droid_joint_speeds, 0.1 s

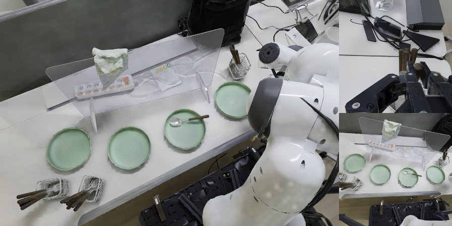R joints -30 23 -24 -118 -80 160 -67, 389 -572 235, -1 -74 -67, -100 0 1, 15. Camera 138 173 1039, 34 -17 -92, -45 -89 0

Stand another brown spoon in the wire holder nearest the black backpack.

[0.02, 0.05, -0.02, 0.01, -0.09, 0.02, 0.12, 1.00]
